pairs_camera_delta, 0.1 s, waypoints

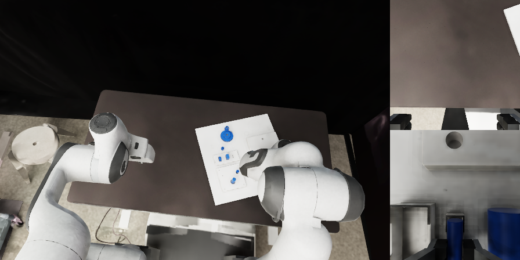R 326 185 1200, -2 44 90, 97 -20 12, 12. L -235 102 925, -1 43 90, 99 10 -4, 78. Camera 1189, 1 -44 -90

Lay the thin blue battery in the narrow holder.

R: position x=+1 y=+1 z=+2 rotation rx=+0.0 ry=+0.0 rz=-0.1 grip=-10
